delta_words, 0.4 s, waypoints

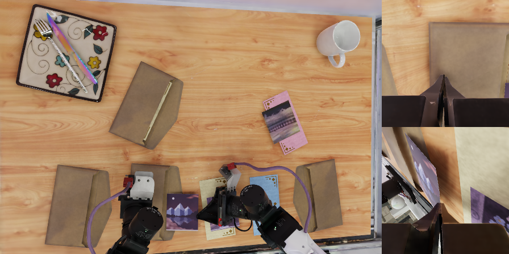R 185 829 -268, -75 66 0, 65 75 -7, 1. L 5 829 -195, 5 81 59, 100 0 -8, 0. Camera 857, 18 98 -3, 98 -18 0

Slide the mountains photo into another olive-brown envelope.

R left 8 down 3 away 17 tipaway 3 cw 3 close 1 L left 1 down 12 near 10 tipnear 2
